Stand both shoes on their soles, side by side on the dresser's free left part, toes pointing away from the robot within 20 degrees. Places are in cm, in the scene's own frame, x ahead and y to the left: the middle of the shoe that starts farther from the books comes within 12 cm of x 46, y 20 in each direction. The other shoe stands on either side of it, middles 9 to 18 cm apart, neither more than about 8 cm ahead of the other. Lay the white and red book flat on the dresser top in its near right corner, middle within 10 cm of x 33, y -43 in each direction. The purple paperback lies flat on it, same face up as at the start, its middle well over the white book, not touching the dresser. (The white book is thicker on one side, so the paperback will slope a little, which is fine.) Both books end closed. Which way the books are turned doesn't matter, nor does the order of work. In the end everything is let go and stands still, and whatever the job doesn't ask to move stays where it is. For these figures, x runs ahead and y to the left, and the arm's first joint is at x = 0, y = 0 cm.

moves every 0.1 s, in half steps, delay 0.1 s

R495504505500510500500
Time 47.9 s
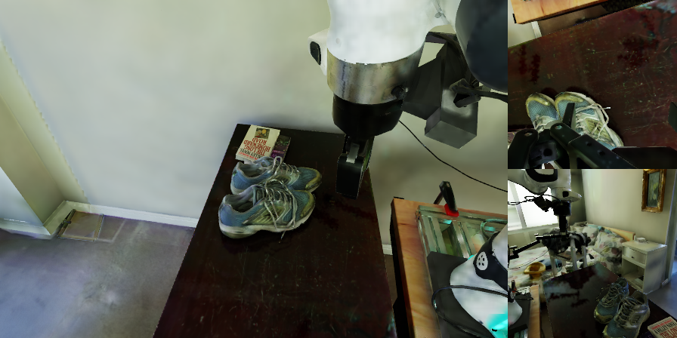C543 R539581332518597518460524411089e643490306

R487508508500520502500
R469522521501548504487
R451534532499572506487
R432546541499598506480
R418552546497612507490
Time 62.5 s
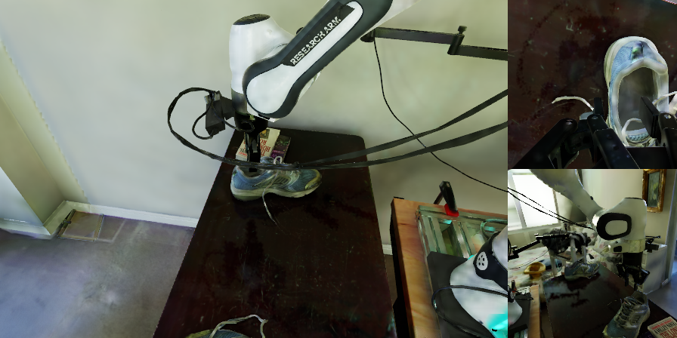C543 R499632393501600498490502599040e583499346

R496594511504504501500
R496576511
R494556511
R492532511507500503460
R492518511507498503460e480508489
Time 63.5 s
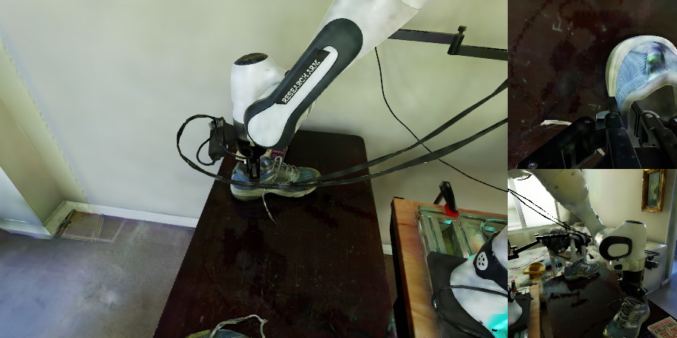C543 R500647394502600499493501600014e576505350

R490498502503498504486
R490498504
R490498502
R490498502
R490498502
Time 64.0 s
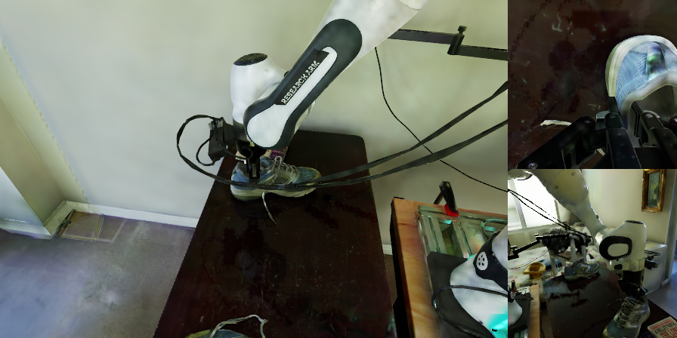C543 R500647394502600499493501600014e576505350

R490498502
R490498504
R490498502
R490480502
R492462501501498506490
R501436484501486504490
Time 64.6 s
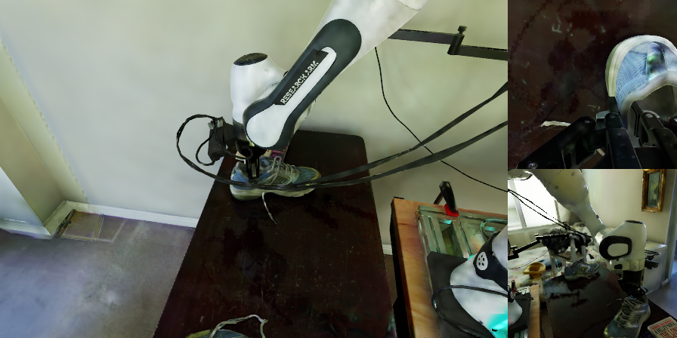C543 R499647394501600499493501600014e576504349

R518414463500474502490
R540418423500446500490
R565430386499422496490
R584450369499402494490
R590466370499390492490
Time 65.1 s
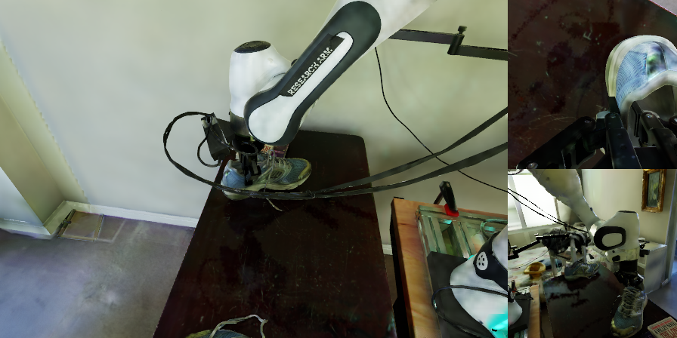C543 R497638386498600500465499594014e581499344

R589474386501382494490
R583480401502376498490
R577482413502374500490
R572484420502372500490
R570486422504372499490
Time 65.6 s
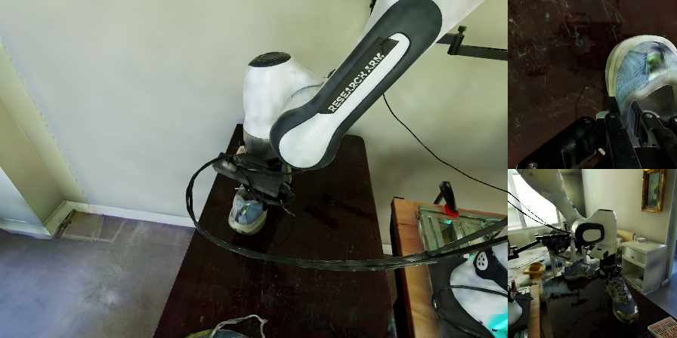C543 R506637362500600498406501535014e589492334

R567486422504370499490
R567488422504370501490
R565488423504370501490
R565490423504370501490
R565492423506370501490
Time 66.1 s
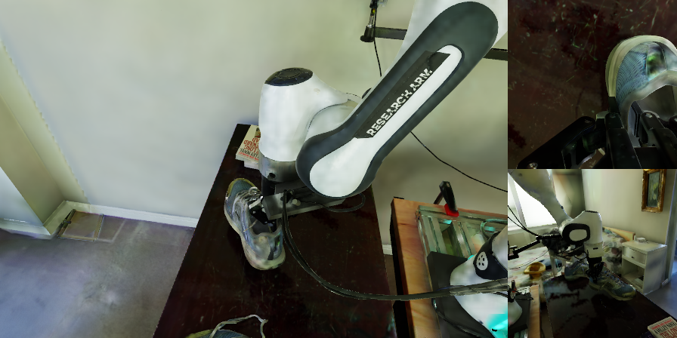C543 R513637348500600497408499462014e594490328

R561494423506372501490
R561496423506374501490
R555506437504392501490
R549514450504408501490
R539528476504442501490
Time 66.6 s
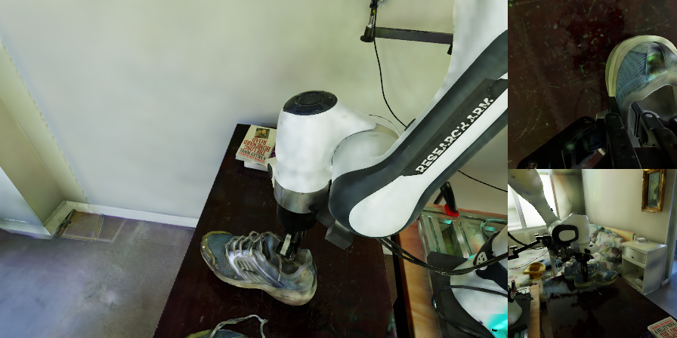C543 R519639332501600498461498408014e597488322

R529538493504466501490
R523540504504484499490
R517540507504490499490
R514532510504494499526
R512524512504498499526
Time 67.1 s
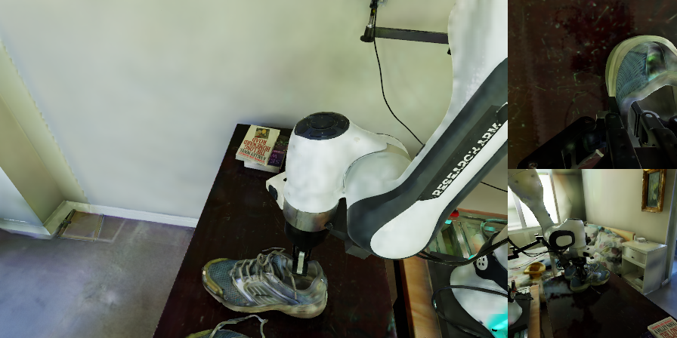C543 R522644328500600498480498402014e595489323

R512514512504500499525
R514508512504500497516
R516506512504500497506
R516504512
R516504512
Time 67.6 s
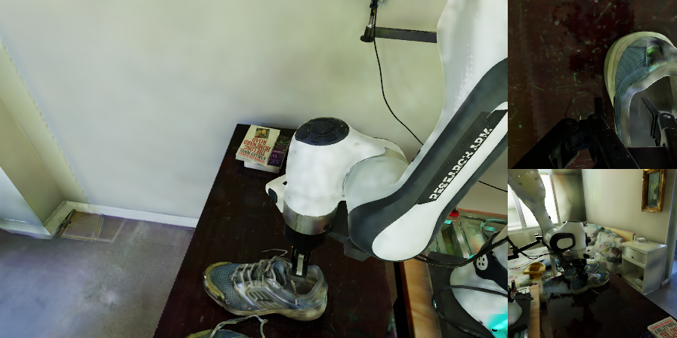C543 R522646329499600499480498402040e593490325

R516504510
R515504506
R512504500
R508502497
R503500495
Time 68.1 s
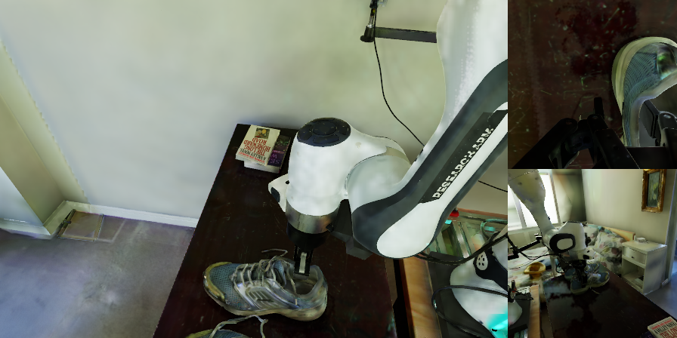C543 R524647331500600500480500402040e593490325

hold
hold
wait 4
R498480500
R498464500
R498422500
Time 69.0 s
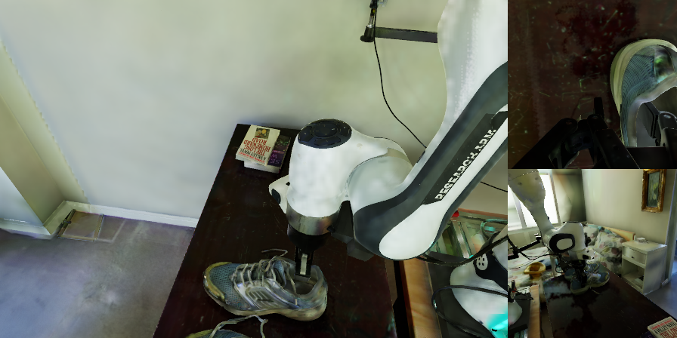C543 R523646330499600500480500402040e595489323

R504386501
R503360508
R504348512
R499378545500498500500
R496414578
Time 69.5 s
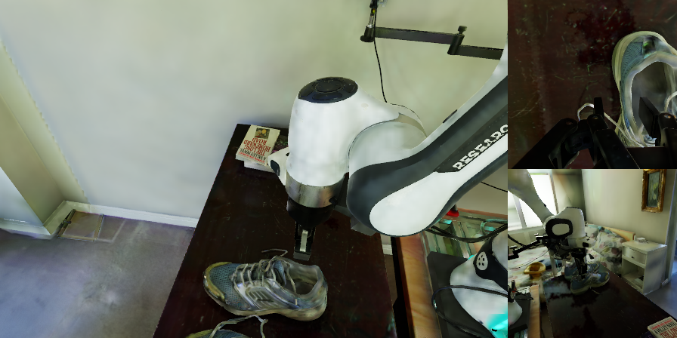C543 R522627334500600503479503402040e608486315

R491454623494500499493
R485482658491500497493
R481498681493500495488
R474506689493498495493
R467512688491498493489
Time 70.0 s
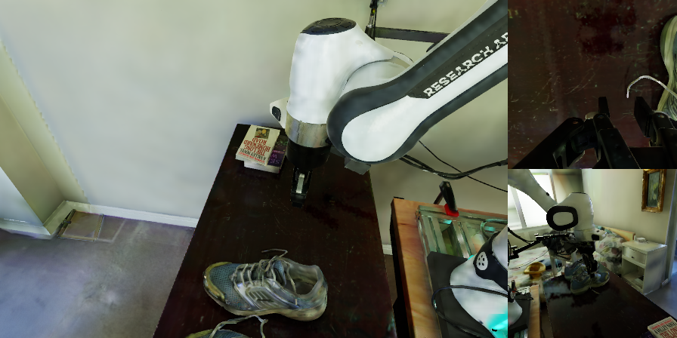C543 R522620363498600504475503403026e610486318

R463514686491498493494
R461516687491498493491
R461520687493496495495
R461526685493496495492
R462532682493496495495
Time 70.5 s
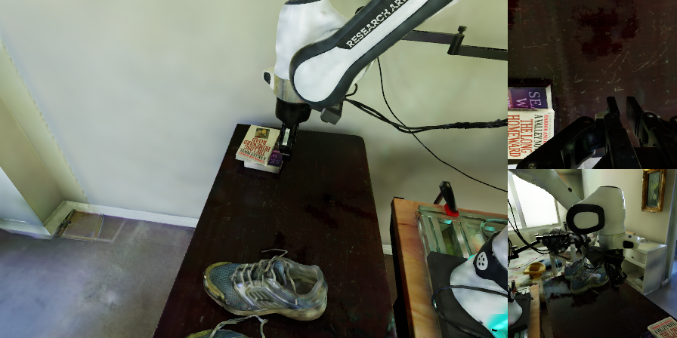C543 R518620394498600503473502404015e599489334

R462536682493496495493
R461540683493496495500
R460546681493496495495
R460550681495496495500
R460556679495494495500
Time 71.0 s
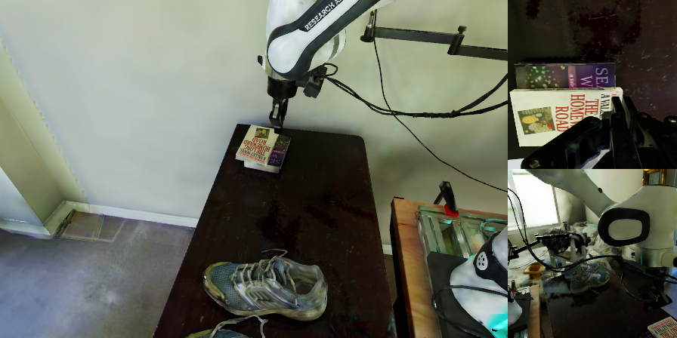C543 R515625427498600502471502404006e589500353

R460560679495494495500
R461562672495494497500
R460562668495494497500
R463554636495494497490
R466544605495494497495
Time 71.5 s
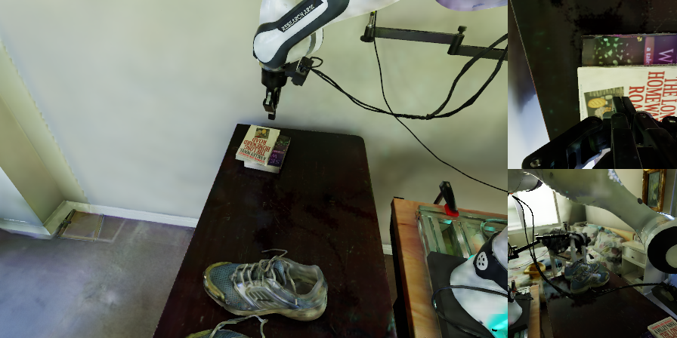C543 R512633458499600502469501405004e581517371

R470530564495492497500
R473516533497492496500
R478508514497492496500
R482502503497492496500
R483502497497492496500
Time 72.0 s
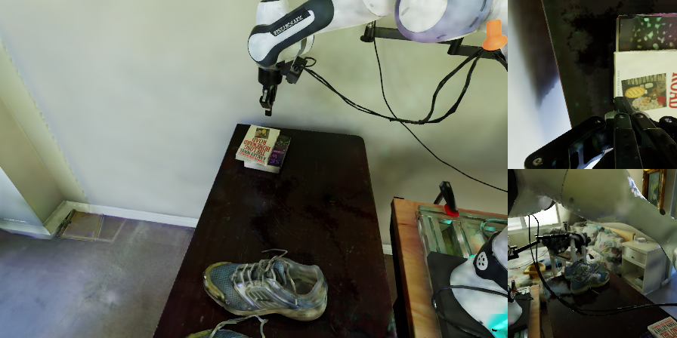C543 R510637469499600501468501405000e578529378

R485502494497492496500
R487504496498492498500
R491506497
R496504501
hold
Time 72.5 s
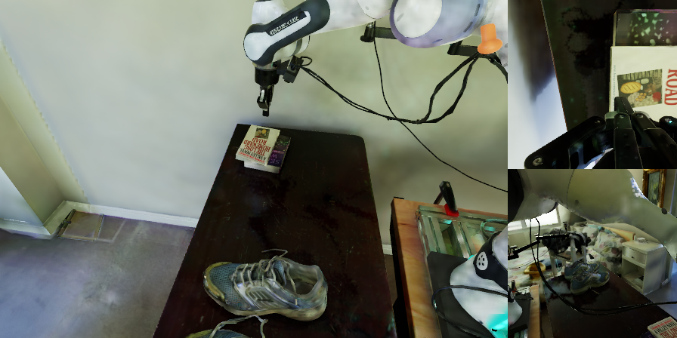C543 R508638468500600500472500404000e577531379

hold
hold
hold
hold
R499498496
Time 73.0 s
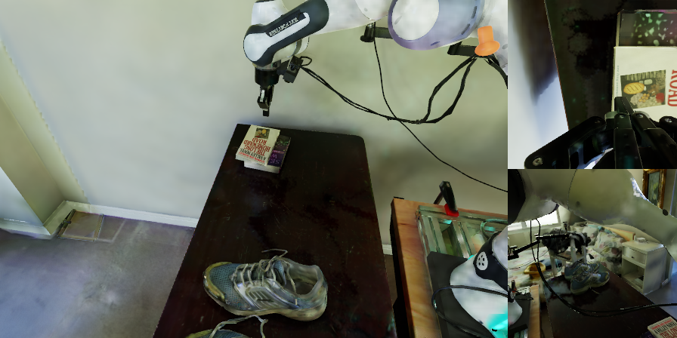C543 R508638469501600500473500404000e577532379

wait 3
R501512508
R503524520
R503548530
R502568538
R497574531
R496572525
R492554513
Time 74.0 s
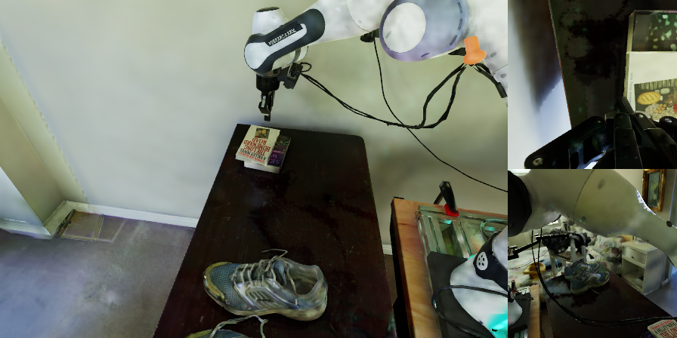C543 R509646471502600499472500404000e576538381

R486534504
R483516493
R476506479505500505500
R474504464505500505500
R473504448
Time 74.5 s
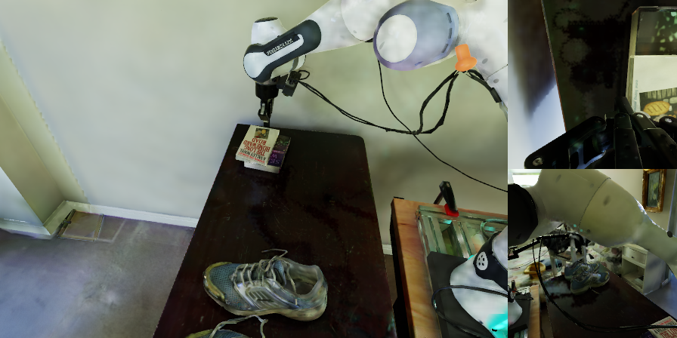C543 R508651470502600499473500404000e574541382

R482492452
R492482463
R497456468506504501500
R497434470512504500500
R490436437530504495514
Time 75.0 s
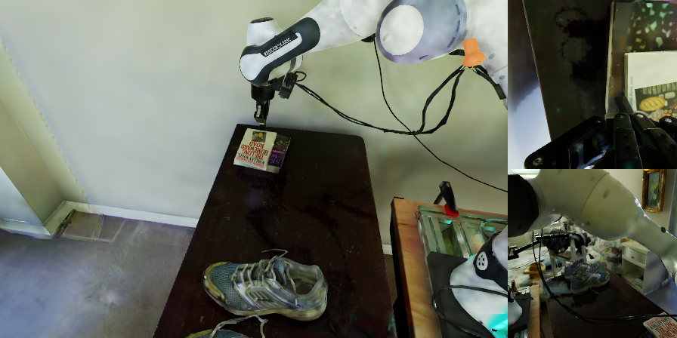C543 R505648465501600500474500403000e573534377

R485442405547504488512
R483458369560504482519
R483468343566502481509
R485476334570500483518
R490482338571500487510
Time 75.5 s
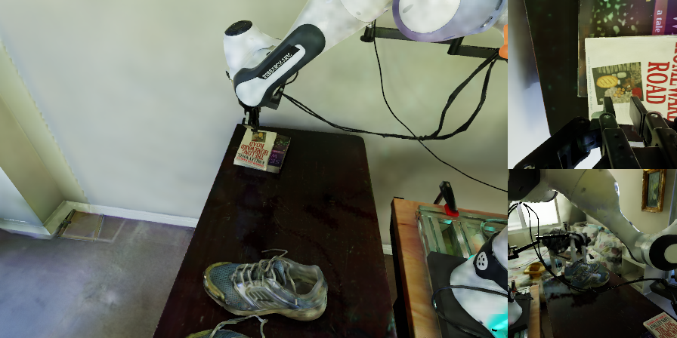C543 R497640448514593534476537410024e566521359

R493494345571500489519
R491504354571498489510e446484343
R490512364569498489518e441510349
R490516372570498485509
R489518405557498489511
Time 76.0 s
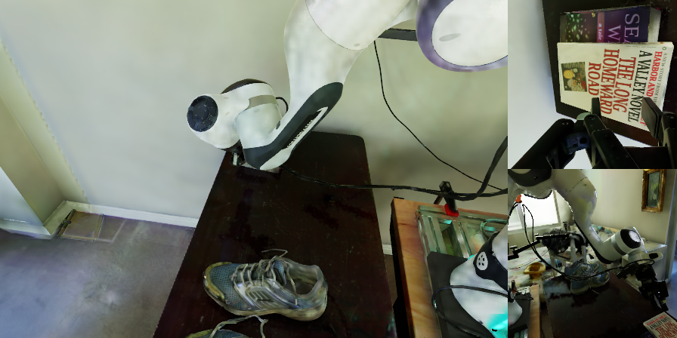C543 R494639423522569569482572433049e557516334

R490520435545498491500
R496516476528498496500
R499510506516498499500
R501506518508498501500
R501504518
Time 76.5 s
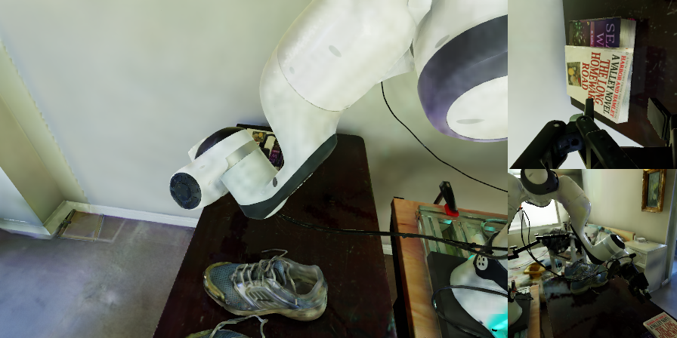C543 R492641410526551582487586451056e551521319

R499506508
R498510502
R500512500
R500514498
R501512496
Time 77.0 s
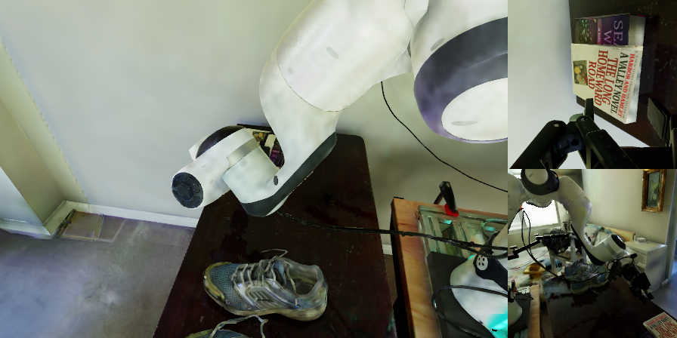C543 R492640412525549584487587453056e550522319

R500508498
hold
hold
hold
hold
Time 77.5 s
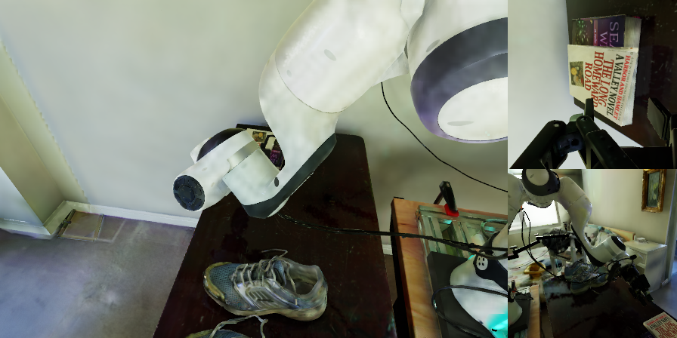C543 R492641412525549583487587452056e550523320

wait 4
R503514508498498500500
R507528517498496500500
R513548530498492500500
R521566541500490500500
R523562545500490500500
R524550547502494500500
R518530548
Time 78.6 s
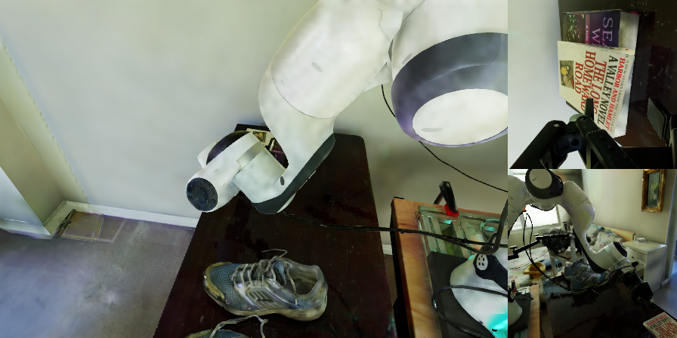C543 R494649418521550584489586451056e548526323

R512514547
R505506546
R501504544
R499504535500498502460
R498504527500498502460
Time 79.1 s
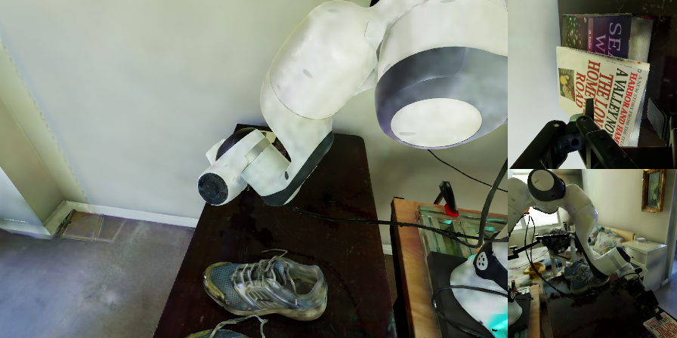C543 R497652426521550584489586451052e547528326

R497502517502498500460
R496502511502496500460
R493500509502496500469
R495500509502498500475
R495500507502498500475
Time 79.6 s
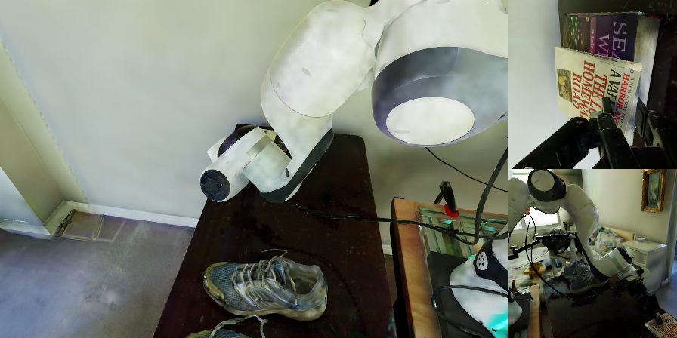C543 R498652427520551584489586451025e547529327

R495502507502498500475
R497502505
R496504501
R496502501
R498502500
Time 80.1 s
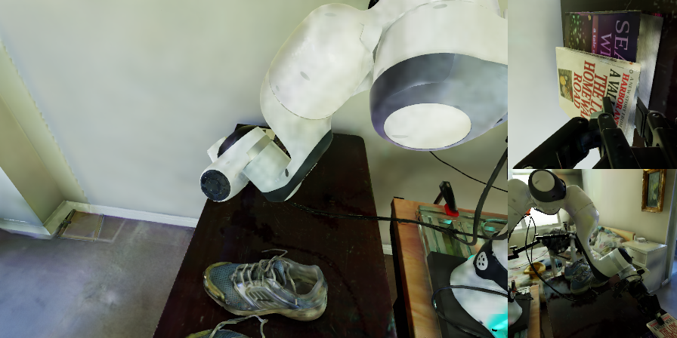C543 R497652428520550585490587452024e546529326

R498502500
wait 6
R500484500
R500466502
R501432504
R505400505
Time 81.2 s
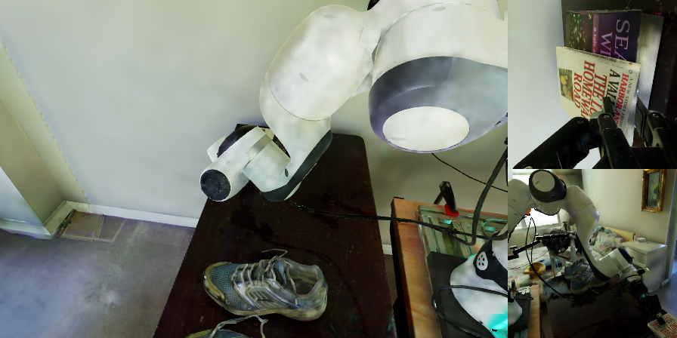C543 R496651429519550585489587452024e547528326

R509374505
R518362501497500496478
R550376494497502494481
R579390489497504494483
R627422486499504492485
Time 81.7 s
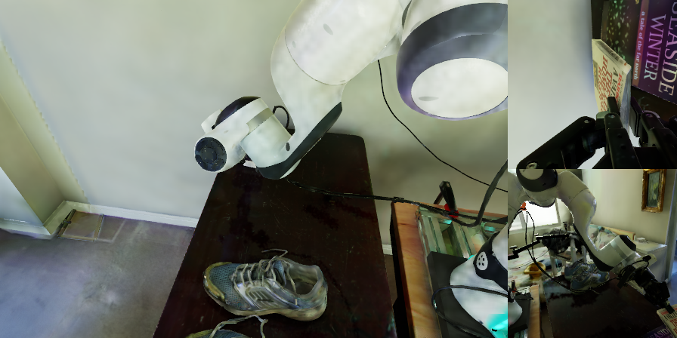C543 R494634433516550585487587452014e552520327

R664448484499504492487
R690468484499504494487
R699480480497504496487
R697490478
R693496477
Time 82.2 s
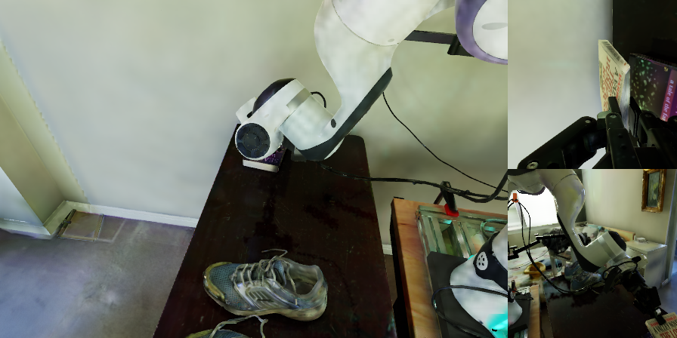C543 R519628436519548585490588453013e563508327

R687502476e599432527
R681508477e594440529
R652520477497504505490
R627526482497504505490
R579532485
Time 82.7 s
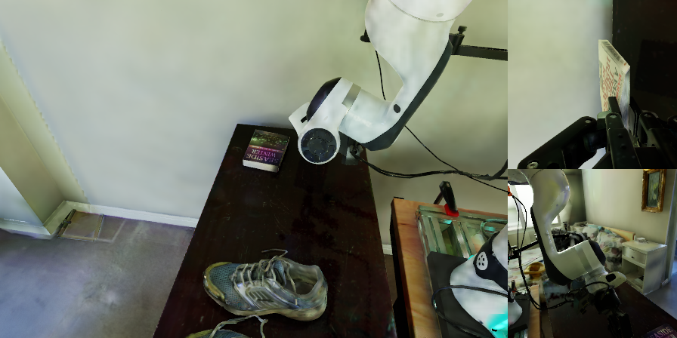C543 R551632436521549584490587451013e572501331

R541534487
R515530492
R503528495
R500522498504498501514
R498514500506498501505
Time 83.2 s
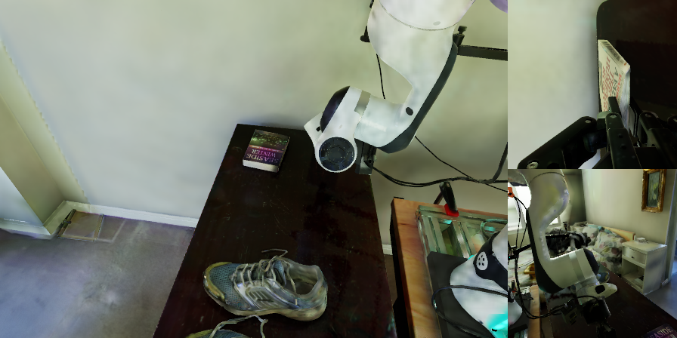C543 R559639434521551583488586450013e571502333

R499520494504498499510
R498526490
R498532486504498499511
R497536484504498499507
R495538485504500499512
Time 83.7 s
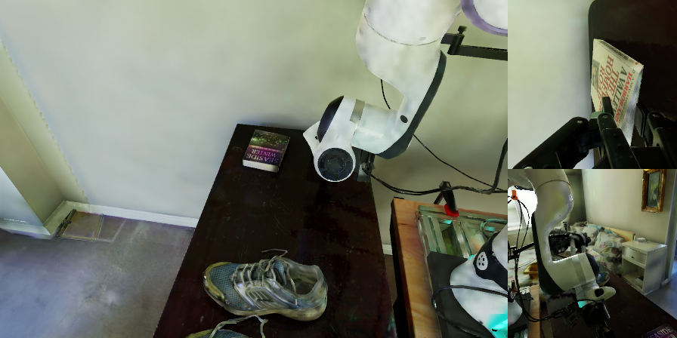C543 R558643432521551583489586450028e566506332

R495540485504500499507
R495540485504500501512e475526508
R497538482504502501507e477524510
R496524472504502501506
R495504466
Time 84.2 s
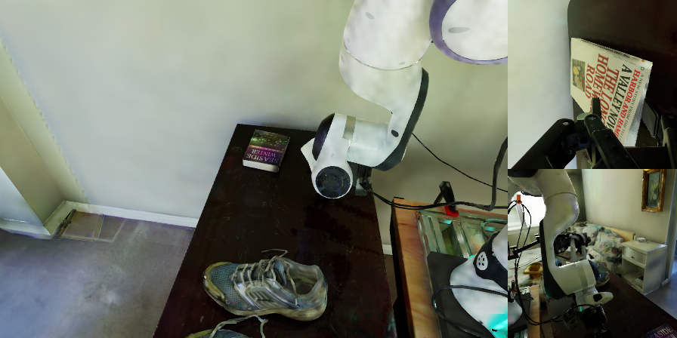C543 R557652427520552583489585449044e561511332

R494490461506502499500
R496480460508502499500
R501476467508502499500
R508472476508504499500
R512470484508504499500
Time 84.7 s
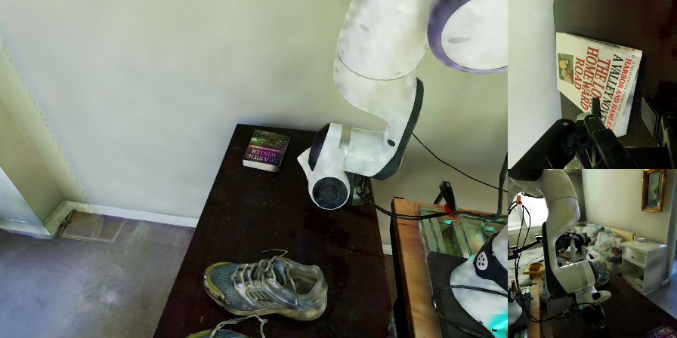C543 R554655422519553583489585448045e559512330

R515470490508504499500
R515470490508504499500
R515470490508504499500
R511472490506502499500
R507478493
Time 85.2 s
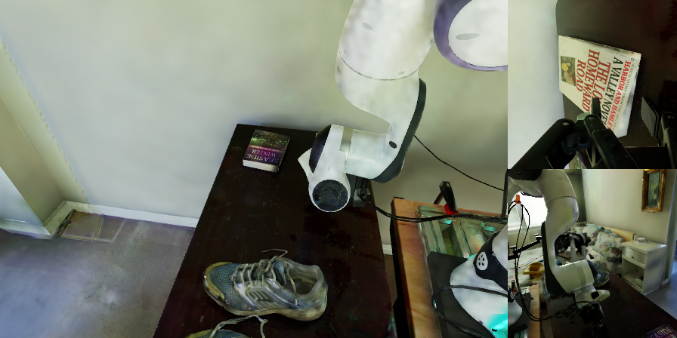C543 R555654421520551584488586450045e560511330

R504484497
R502492502
R501498504
R499504504
R499506504
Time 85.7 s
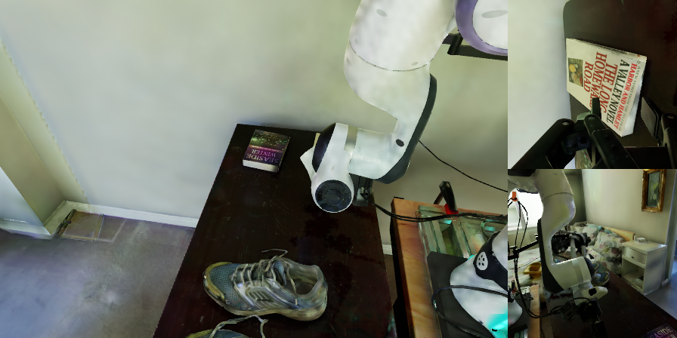C543 R555651420520550584488586451045e563508330

R499506504
R499506504
R499506504
R499506504
R499506504
R499506504
R499504504
R499504504
R498502502
